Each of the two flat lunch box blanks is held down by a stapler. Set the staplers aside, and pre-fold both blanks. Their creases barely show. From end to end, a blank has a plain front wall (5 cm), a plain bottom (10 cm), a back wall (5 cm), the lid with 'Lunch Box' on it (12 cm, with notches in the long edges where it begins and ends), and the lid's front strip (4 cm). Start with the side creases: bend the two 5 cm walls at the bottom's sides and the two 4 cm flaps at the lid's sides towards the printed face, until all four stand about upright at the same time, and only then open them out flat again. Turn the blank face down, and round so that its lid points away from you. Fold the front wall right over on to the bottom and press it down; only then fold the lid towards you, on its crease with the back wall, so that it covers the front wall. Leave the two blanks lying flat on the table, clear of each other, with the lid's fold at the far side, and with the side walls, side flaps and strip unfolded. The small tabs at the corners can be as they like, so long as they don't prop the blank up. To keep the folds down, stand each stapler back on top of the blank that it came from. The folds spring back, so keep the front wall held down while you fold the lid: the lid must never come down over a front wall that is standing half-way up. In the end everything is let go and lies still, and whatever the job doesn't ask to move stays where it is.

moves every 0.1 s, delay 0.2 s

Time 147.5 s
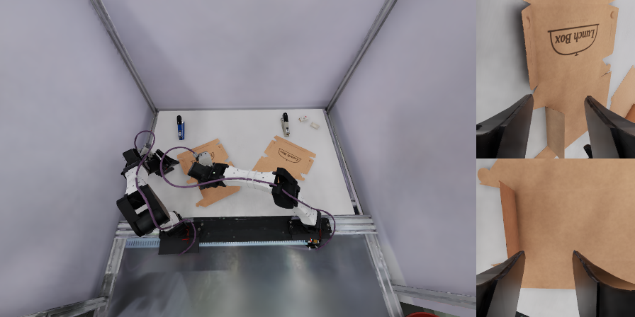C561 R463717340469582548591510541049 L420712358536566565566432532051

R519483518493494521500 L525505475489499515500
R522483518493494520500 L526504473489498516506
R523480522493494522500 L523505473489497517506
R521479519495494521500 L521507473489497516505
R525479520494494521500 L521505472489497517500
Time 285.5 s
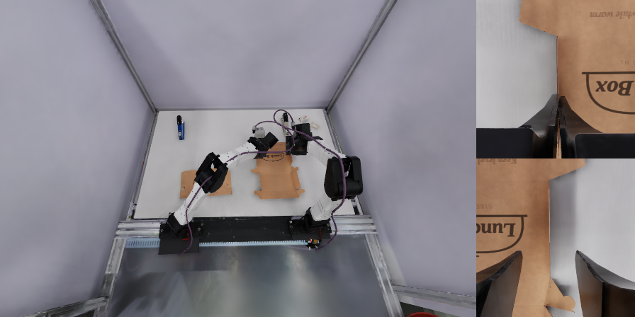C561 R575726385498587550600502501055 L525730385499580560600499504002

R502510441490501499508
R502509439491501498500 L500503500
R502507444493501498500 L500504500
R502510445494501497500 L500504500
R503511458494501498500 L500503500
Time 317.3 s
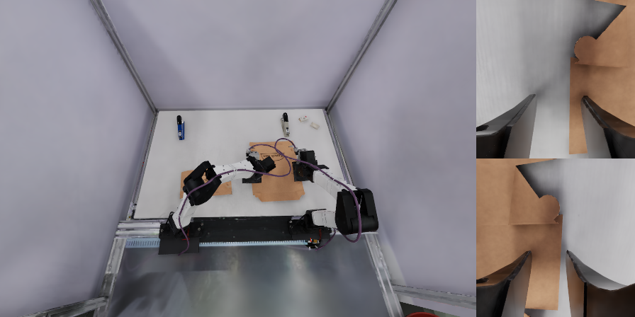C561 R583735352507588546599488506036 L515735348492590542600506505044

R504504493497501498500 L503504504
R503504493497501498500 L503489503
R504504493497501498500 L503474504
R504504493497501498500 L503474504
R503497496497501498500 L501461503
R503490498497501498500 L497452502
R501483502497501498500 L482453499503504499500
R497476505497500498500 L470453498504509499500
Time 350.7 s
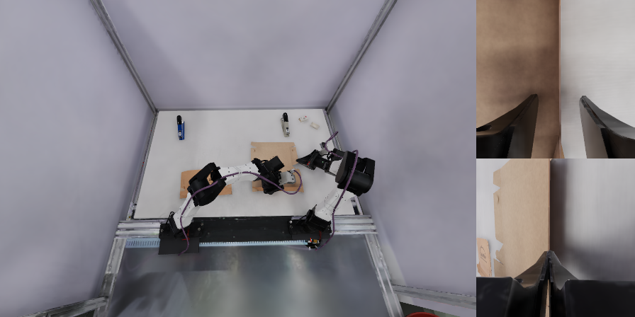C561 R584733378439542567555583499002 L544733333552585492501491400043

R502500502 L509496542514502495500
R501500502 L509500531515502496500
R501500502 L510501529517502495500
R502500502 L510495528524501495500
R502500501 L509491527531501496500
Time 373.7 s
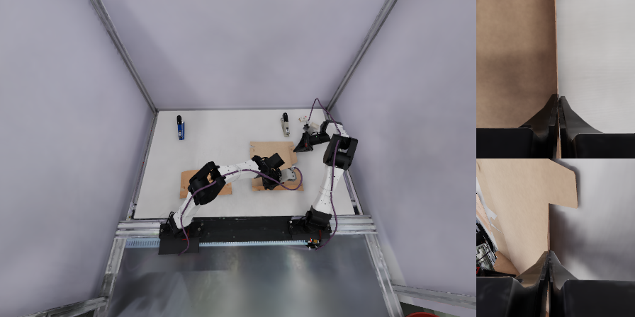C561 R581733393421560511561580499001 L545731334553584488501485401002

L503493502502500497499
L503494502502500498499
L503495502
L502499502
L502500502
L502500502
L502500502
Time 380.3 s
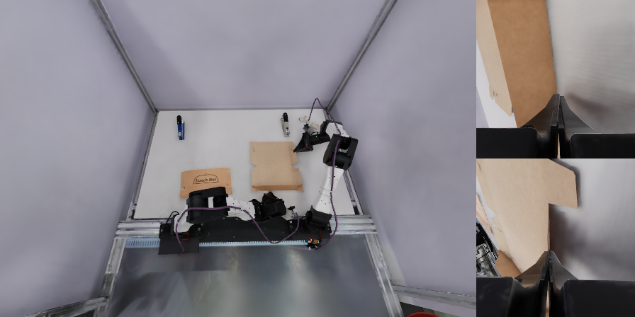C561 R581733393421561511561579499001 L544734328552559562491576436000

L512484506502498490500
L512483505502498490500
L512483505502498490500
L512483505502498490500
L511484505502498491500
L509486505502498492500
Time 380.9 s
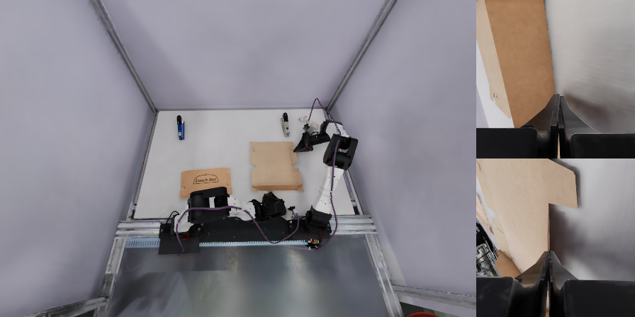C561 R581733393421561511561579499001 L545734328553558563491577437000

L507489503501498494500
L505491502501499496500
L504494501
L503495500
L502496500
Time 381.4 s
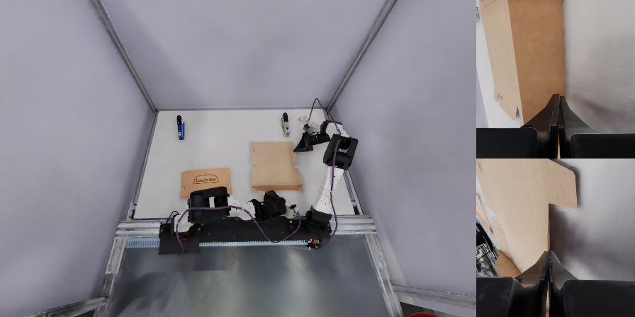C561 R581733393421561511561579499001 L547732329555553564497578438000

L502496500
L502497500
L501498499
hold
hold
hold
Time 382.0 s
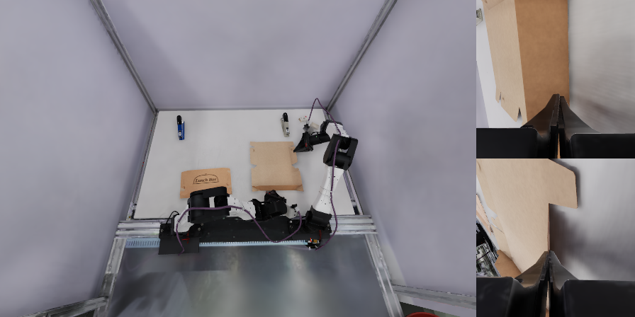C561 R581733393421561511561579499001 L547731329555552565498578438000

L499500505
L499500511
L499502515
L500504517
L503507514
L505510511
L505511507499503500500
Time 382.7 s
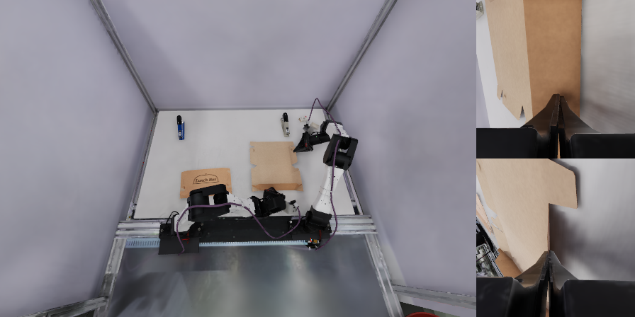C561 R581733393421560511561579499001 L546731334554552566499579438000

L504515505499503501500
L504519502499503501500
L503520501499503502500
L503522500498503502500
L502522500498503502500
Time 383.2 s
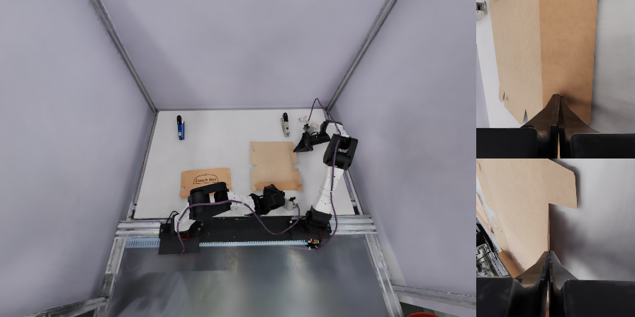C561 R581733393421560511561579499001 L547731337555551567501579439000

L502521499498502502500
L501519498499502502500
L501516498499502502500
L501513498499502501500
L501513498499502501500
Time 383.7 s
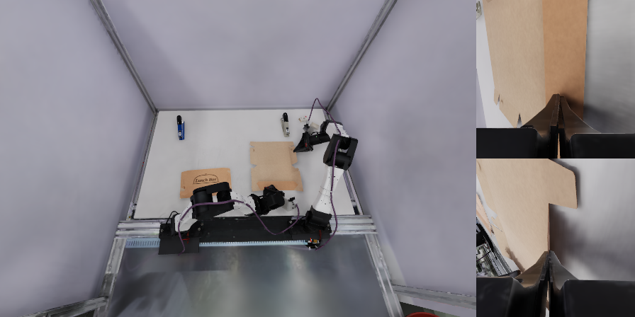C561 R581733393421560511561579499001 L547734338555551566501579439000

L500513498499502502500
L500514498498502502500
L499513497498502503500
L499510498499502502500
L498509498498502502500
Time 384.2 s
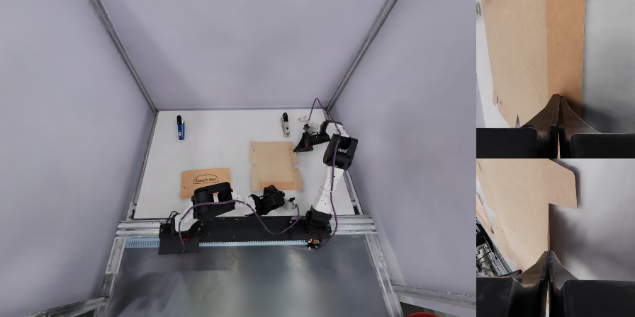C561 R581733393421560511561579499001 L547735338555551566501579439000

L498509498498501502500
L497509497498501503500
L497509497498501503500
L497509497498501503500
L497508498498501503500
L497508497498501503500
R500495498508500500499 L497508498498501503500
R500489496517500500499 L497508498498501503500
R500483494524500499499 L497508497498501503500
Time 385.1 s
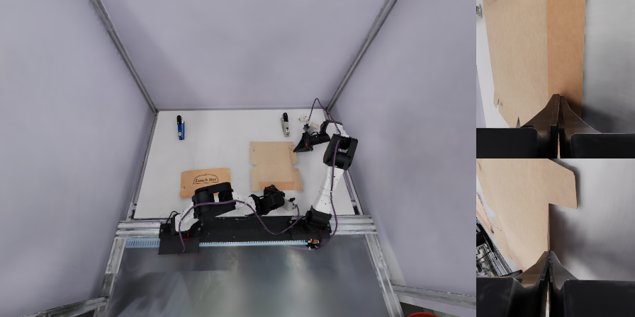C561 R581733393421560511561579499001 L548735338556550566501580439000

R500478495530498497499 L496508497498501503500
R500474499535497497499 L495509498498500503500
R500473500537496497499 L494509498498500503500
R501475498538496497499 L494508498498500503500
R501476497538496497499 L494508498498499503500
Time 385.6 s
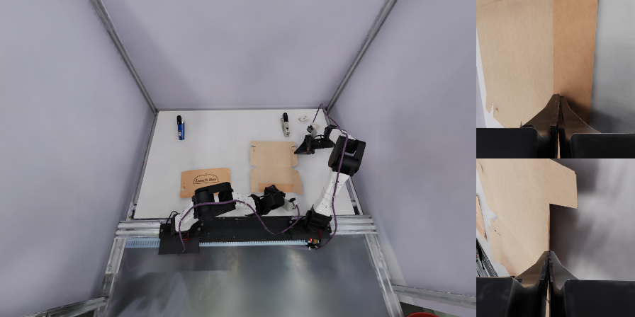C561 R581731389421556525560579510002 L548735338557550566501579439000

R501477495538496497499 L494508498498499503500
R500478493537496497499 L494509498498499503500
R500480491537497497499 L494508498498499503500
R500482490536497497499 L494508499498499503500
R500484489536497496499 L494508498498499503500
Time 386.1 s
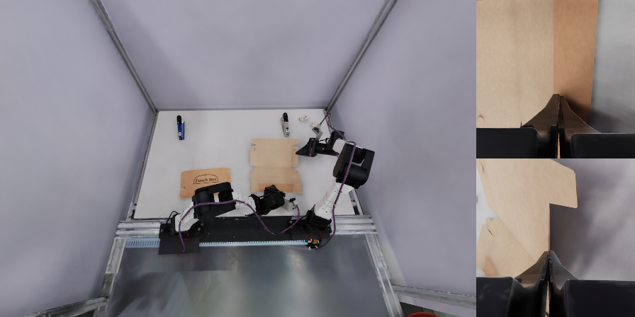C561 R581723384421542546560569541001 L548735338557550566500579439000

R500487489535497496499 L494508498498499503500
R500491494527498496499 L494508498498499503500
R500494499518498495499 L494508498498499503500
R501496505510499495521 L494508498498499503500
R501497507506499495521 L494508498498499503500
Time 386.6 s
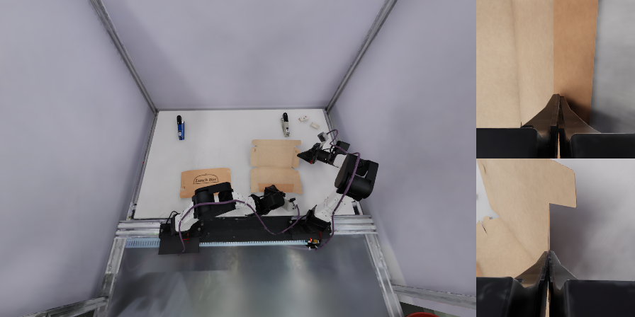C561 R580718378421523557559551562001 L548735338557550566500579439000

R500495510502499496540 L494508499498499503500
R499487513500498498524 L494508499498499503500
R495476519496497499538 L494508498498499503500
R492468525492497500523 L494508498499499503500
R485460528488497500538 L494508498498500503500
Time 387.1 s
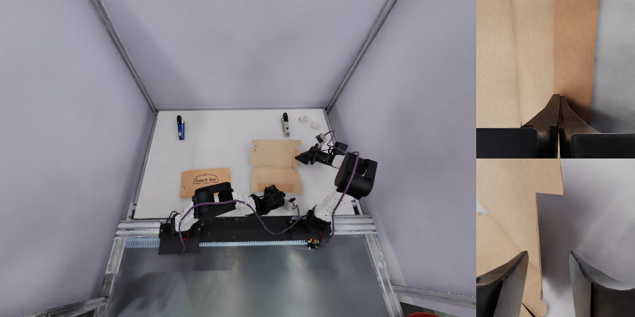C561 R581722379423529557563551559046 L548735338557550566500579439000

R478457526482498502523 L494508498498500503500
R480462518483499503516 L494508498498499503500
R475463503482500503500 L494508498499499503500
R471464489480501504500 L494508499498499503500
R471464485482501504500 L494508498498499503500
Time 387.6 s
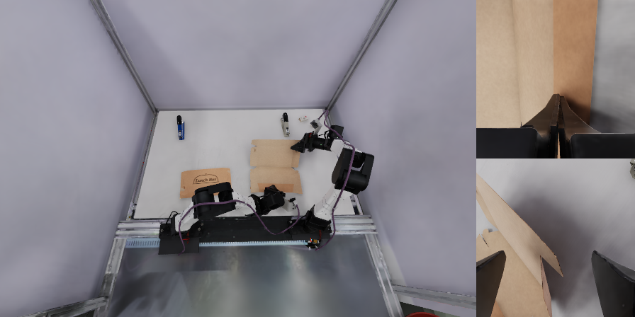C561 R576713390423540549563558552087 L548735338557550566500579439000

R477455477485500503500 L494508498498499503500
R487447471488501502500 L494508498499499503500
R493443464489501502500 L494508499499499503500
R494450458489500502500 L494508498498499503500
R495460454488500503500 L494508498498499503500
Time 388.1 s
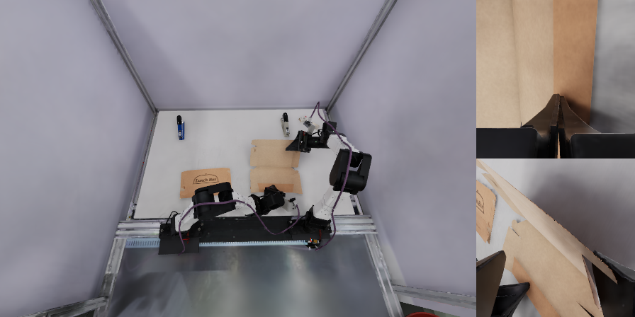C561 R568711382423552537563570533087 L548735338557550566500579439000

R495470455489500504500 L494508498498499503500
R495481455489500504500 L494508498498499503500
R495492453489500504500 L494508498499499503500
R495493462492500503500 L494508498498499503500
R498504469495499503482 L493498495498500503500
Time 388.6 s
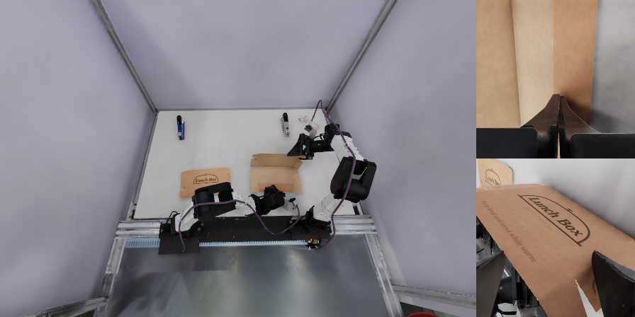C561 R567705367423558527563575519088 L548735338557550566500579439000

R501511477498499502482 L491488492499501503500
R502507485502500502487 L490488492499501503500
R505509493505500502477 L491487477499501503500
R506510502508500502478 L492485466
R505506505509500502484 L494485467
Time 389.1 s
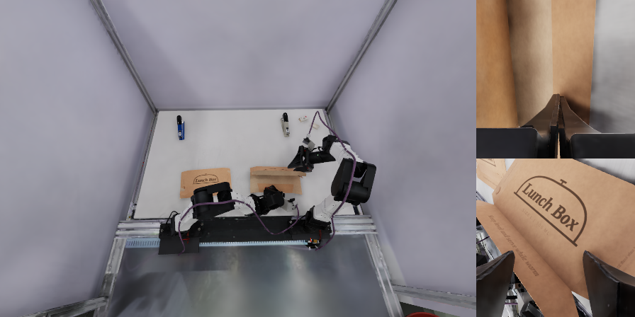C561 R566713354422561517562578507070 L548735337557551564499579438000

R506507506509500502477 L492481461499498499500
R506505506509500502478 L489476461497497498500
R507506506509500502484 L486474461496496497500
R509513503508500502480 L483468472493496495500
R511518501508500502481 L480465486491496494500
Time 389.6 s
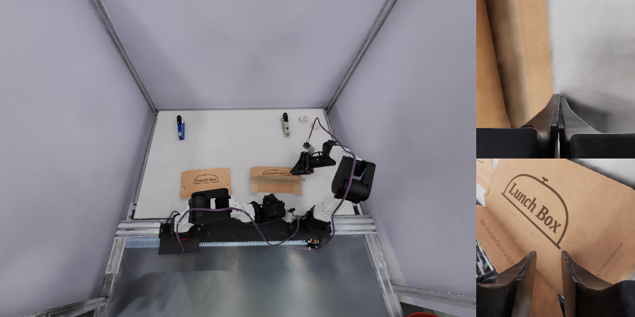C561 R569720352423561517563577507027 L545736324555558560492575435000

R511523499508500502480 L478462499489495493500
R509522499509500502494 L482460504489495492500
R505515503510499502500 L488463505492495491500
R503510507510499501500 L489468503492497492500
R503506511510500501500 L489471501493498493500
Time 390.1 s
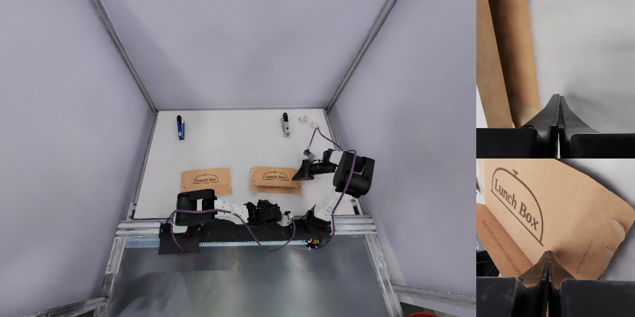C561 R572732348422561517562578505000 L537732317553568551492564424000

R502505511509500501500 L489471502493498493500
R502501511509501502500 L495469504496497492500
R502500511508501501500 L498469504498498491500
R503501511509500500500 L498471504499498492500
R503502512508500499500 L497471504498498492500
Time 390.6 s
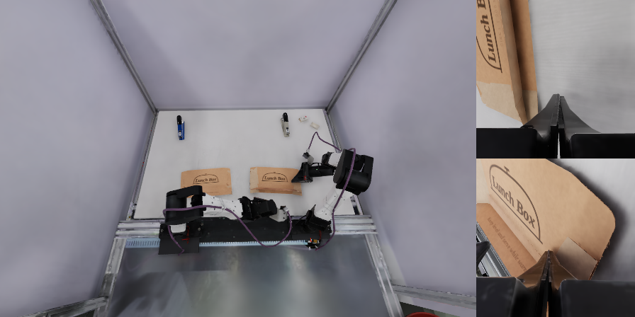C561 R572736347421559517561579506000 L531730317552574543493554416000

R504503512508500499500 L497469506498497492500
R504504512509500498500 L498468506499497491500
R505505512509499498500 L499469505500498492500
R506504512509499497500 L502472505502498492500
R506504512509499497500 L504474505503498492500
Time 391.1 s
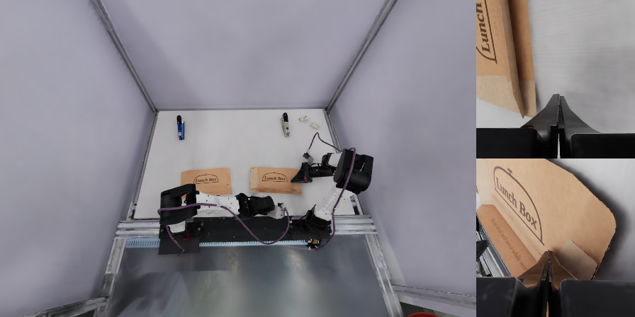C561 R571736347420557518559581506000 L528728317551577538494548412000

R507504512509499496500 L505475506504498492500
R507504512509499496500 L506474507505498491500
R507504512509499496500 L506474507505498491500
R507504512509499495500 L506475507505498492500
R507504512509499495500 L507480507504498493500
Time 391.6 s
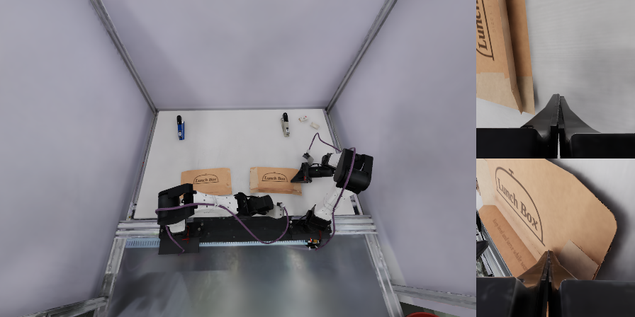C561 R571736347419556518558582505000 L527728316551578536493546411000

R507504512509499495500 L506489506503499496500
R507504512509499495500 L504495504502499498500
R507504512509499495500 L503498503
R507504512509499495500 L502499502
R507504512509499495500 L502500501
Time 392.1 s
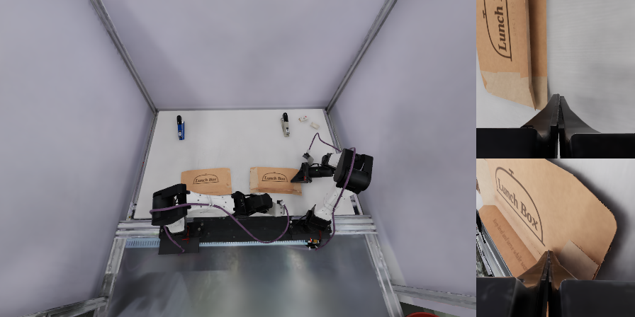C561 R571736347419556518557582505000 L528722317555574539498548412000

R507504512509499495500
R507504512509499495500
R507504512509499495500
R507504512509499495500 L502494510500502500500
R507504512509499495500 L504488521500504500500
R507504512509499495500 L510491533500504500500
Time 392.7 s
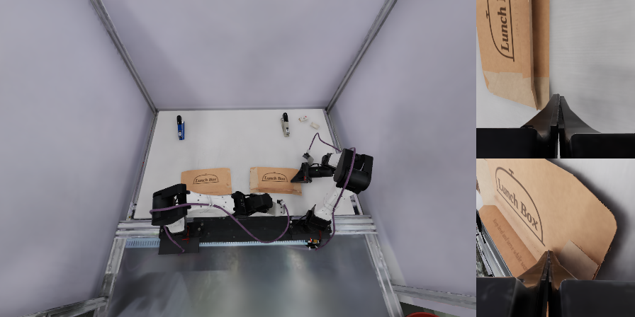C561 R571736347419556518557582505000 L528721318556573540499549413000

R507504512509499495500 L515497536499504501500
R507504512509499495500 L517507531499505502500
R507504512509499495500 L515522520498506504500
R507504512509499495500 L512530512497506503500
R507504512509499495500 L510532502498506501500
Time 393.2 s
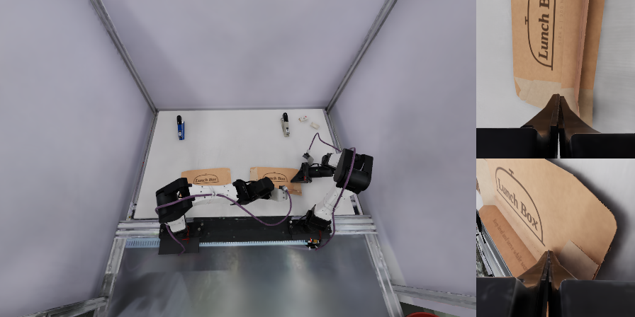C561 R571736347419556518557582505000 L532718333556571543502551414000

R507504512509499495500 L509530496498505499500
R507504512509499495500 L507523493498505499500
R507504512509499495500 L503524490498504500500
R507504512509499495500 L502524489498504501500
R507504512509499495500 L500525488497503501500
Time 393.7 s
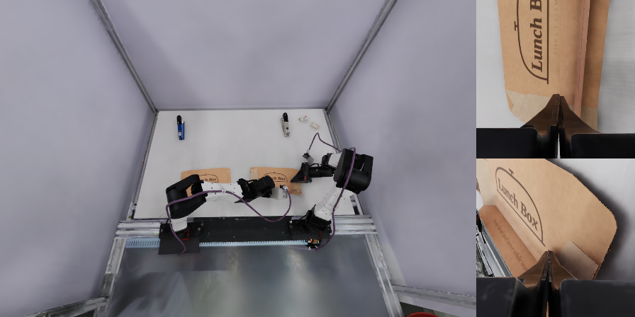C561 R571736347419556518557582505000 L534726336556572542499551414000

R507504512509499495500 L498525488497503502500
R507504512509499495500 L498523489497503501500
R507504512509499495500 L499521489498503501500
R507504512509499495500 L499521488497503501500
R507504512509499495500 L499521488497503502500
